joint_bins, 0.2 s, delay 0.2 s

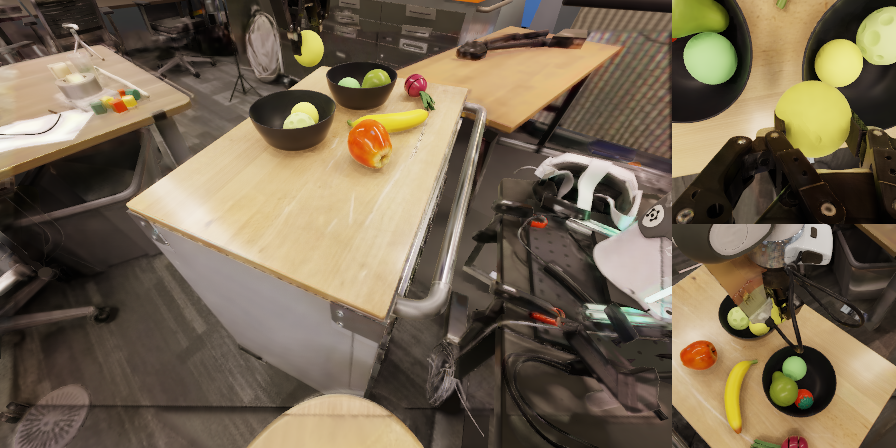R joints 3 25 -13 -86 7 111 0, 676 -85 147, 0 0 -100, 21 98 0, 49. Camera 370 446 305, 29 -61 -74, -91 -41 -2

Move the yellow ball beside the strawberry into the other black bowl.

131 133 133 134 126 128 115 26
